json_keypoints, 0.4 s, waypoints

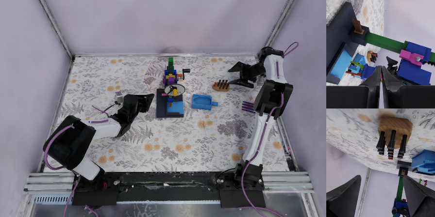R 511 -339 95, 24 48 -84, -97 11 -22, 66. L 369 77 136, 88 -30 -35, 36 -3 93, 3. Camera -192 20 958, 51 0 -86, -1 -100 0
{"right": {"points": [481.8, -396.5, 196.1, 553.0, -343.9, 104.3, 469.2, -334.7, 85.3]}, "left": {"points": [262.6, 113.8, 178.5, 372.8, 76.9, 146.6, 364.7, 77.6, 125.6]}}

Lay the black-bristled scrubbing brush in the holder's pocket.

{"right": {"points": [478.2, -390.2, 183.9, 543.9, -338.5, 87.3, 458.2, -326.8, 74.9]}, "left": {"points": [262.6, 113.8, 178.6, 372.8, 76.9, 146.5, 364.9, 77.6, 126.3]}}
